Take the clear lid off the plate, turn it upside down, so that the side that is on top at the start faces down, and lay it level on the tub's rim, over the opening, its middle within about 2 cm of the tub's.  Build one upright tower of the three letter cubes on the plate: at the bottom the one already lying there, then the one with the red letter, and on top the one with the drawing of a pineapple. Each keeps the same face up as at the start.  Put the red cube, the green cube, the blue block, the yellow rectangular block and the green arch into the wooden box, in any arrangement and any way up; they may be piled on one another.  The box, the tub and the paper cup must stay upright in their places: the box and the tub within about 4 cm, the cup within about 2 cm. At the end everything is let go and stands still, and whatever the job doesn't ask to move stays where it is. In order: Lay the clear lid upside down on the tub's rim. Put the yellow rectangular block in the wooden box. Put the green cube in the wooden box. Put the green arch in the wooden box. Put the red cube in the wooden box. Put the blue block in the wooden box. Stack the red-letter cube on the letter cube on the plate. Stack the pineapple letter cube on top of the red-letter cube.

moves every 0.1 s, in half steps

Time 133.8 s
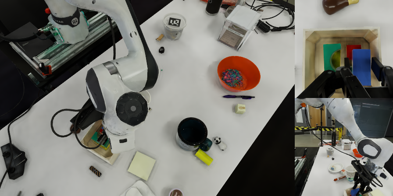C562 R463678312467593519550500586040e445548390

R503514492
R504504498
R503496500
R502492501
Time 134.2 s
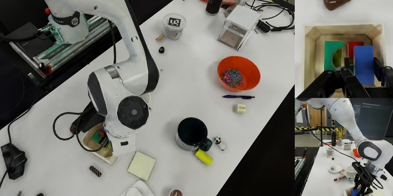C562 R464680311468593519550500587040e446550389

R499494502
R496494505
R496494505
R496494505
R496494505
R496494505
R496494505
R496494505
R496496505
R495496506
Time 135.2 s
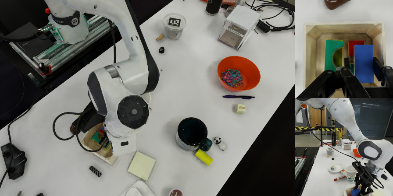C562 R464679310468593518550500587040e446550389

R495498506
R497498508
R498500506
hold
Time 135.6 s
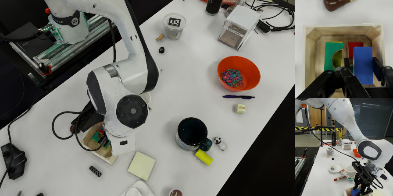C562 R463679311468593519550500586040e445549389

hold
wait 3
R503480500
R503462500
R502434507496504499500
